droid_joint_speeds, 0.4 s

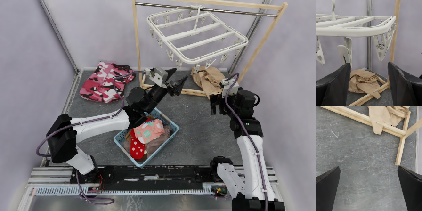R joints -5 44 51 -33 -7 -17, 272 -315 258, 90 5 -43, 16 -96 21, 86. L joints -59 88 67 49 -12 6, 287 -97 425, 63 -64 44, -72 -69 2, 54. Camera -193 1 891, 57 -2 -82, -1 -100 2

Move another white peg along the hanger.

[0.00, 0.00, 0.00, 0.00, 0.00, 0.00, 0.00, 0.01, 0.00, 0.00, 0.01, 0.02, 0.00, 0.38]
